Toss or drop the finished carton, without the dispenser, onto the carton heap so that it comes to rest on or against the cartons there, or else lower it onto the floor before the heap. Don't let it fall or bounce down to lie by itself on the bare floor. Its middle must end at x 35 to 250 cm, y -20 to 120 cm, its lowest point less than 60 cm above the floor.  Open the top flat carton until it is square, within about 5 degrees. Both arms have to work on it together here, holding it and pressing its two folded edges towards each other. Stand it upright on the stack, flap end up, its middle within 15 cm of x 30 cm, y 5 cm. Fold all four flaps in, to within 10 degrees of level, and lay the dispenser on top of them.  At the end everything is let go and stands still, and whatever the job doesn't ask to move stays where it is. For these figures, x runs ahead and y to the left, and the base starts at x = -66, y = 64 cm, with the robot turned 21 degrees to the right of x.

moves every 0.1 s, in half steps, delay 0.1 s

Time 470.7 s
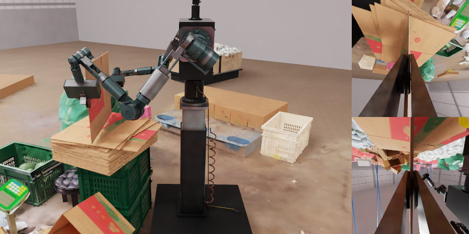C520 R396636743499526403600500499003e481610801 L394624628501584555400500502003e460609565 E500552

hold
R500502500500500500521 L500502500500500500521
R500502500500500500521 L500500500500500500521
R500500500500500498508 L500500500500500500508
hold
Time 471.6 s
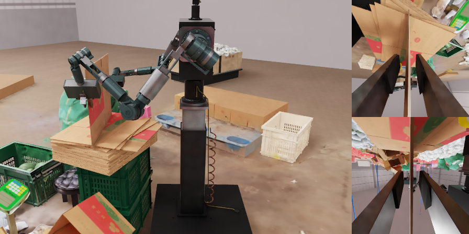C520 R397636743499528404600499499023e481609802 L394624628501584555400500502024e460609565 E500552

R502504500534500501500 L500524500
R502504500532500501500 L502524502496500500500
R500504502532498499500 L502524502
R500502502534498499500 L500524502
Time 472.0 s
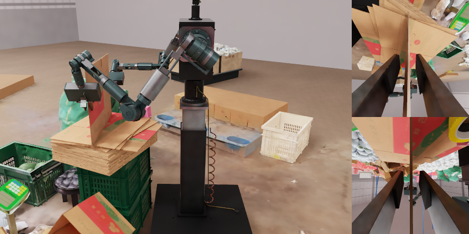C520 R397638743499551414600499498023e482606807 L394628629500585553400500501024e462610565 E500552

R500502500534500499500 L500526500498500500500
R500502500532500501500 L500526500496500500500
R500502500532500501500 L502524502
R500502500534500499500 L502524502498502498500
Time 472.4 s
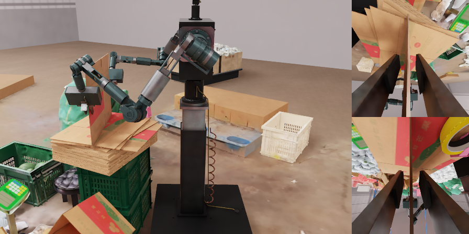C520 R397639743499571430600499498023e479601810 L394633629500586552400500501024e463611565 E500552

R500502500534498499500 L500524502e502500490
R500502500534498501500 L500524502498500500500
R498494494518500502500 L500510502
R498488488 L500494508
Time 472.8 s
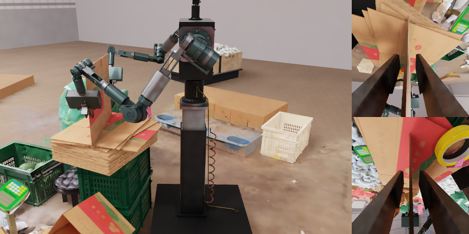C520 R397639744500586450600500498023e475596810 L394638630501586550400500502024e463612564 E500552

R500490490 L500490510
R500490490 L500490510
R500488490 L500490508
R500488490 L500490508
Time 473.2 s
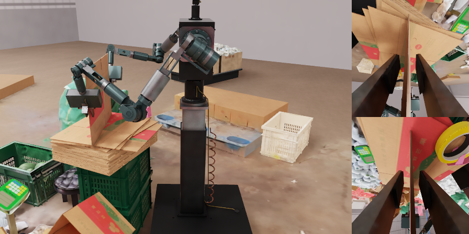C520 R396637742499587451600500498023e473595809 L394637631501587550400501502024e463611565 E500552

R500490490e494506488 L500490512
R500490488e494506488 L500488512
R500494488 L500492508
R502496492 L500498508
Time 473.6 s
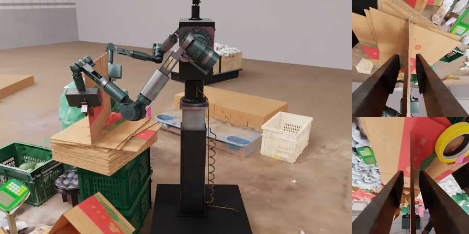C520 R396636742499588452600500497023e472596808 L393636630501588548400501500024e462610565 E500552

R502498492 L502500506
R502498492 L502498506
hold
hold
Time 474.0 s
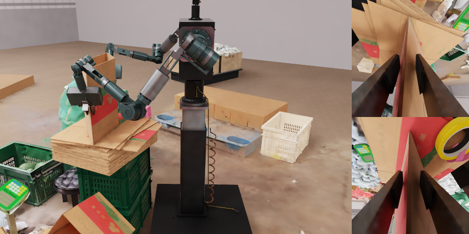C520 R397635739500587451600500499025e472596807 L394635633502587550400501502024e462610566 E500552

hold
hold
R500500496500498500540 L500498504500498500540
R500498492500496500540 L500496508500496500540
R500496484500494500533 L500496514498494500534
